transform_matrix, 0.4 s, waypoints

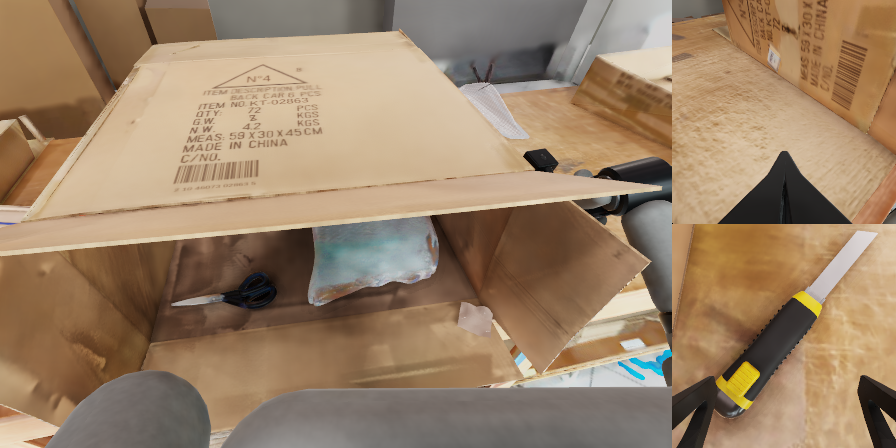R 536 -302 73, 57 14 -81, 25 -97 0, 89. L 267 552 110, 83 -49 -26, -50 -86 1, 0. Base. Camera 64 59 541, 70 1 -71, 0 -100 -1
right matrix: 0.784 0.248 0.570 0.536 0.201 -0.969 0.145 -0.302 0.588 0.001 -0.809 0.073; gripper: 0.089
left matrix: 0.227 -0.505 0.833 0.267 -0.121 -0.863 -0.490 0.552 0.966 0.011 -0.257 0.110; gripper: 0.000
base: 0.000 0.000 0.000

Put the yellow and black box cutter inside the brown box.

right matrix: 0.781 0.267 0.565 0.534 0.202 -0.963 0.176 -0.291 0.591 -0.024 -0.806 0.073; gripper: 0.090
left matrix: 0.228 -0.507 0.832 0.267 -0.121 -0.862 -0.492 0.552 0.966 0.012 -0.258 0.110
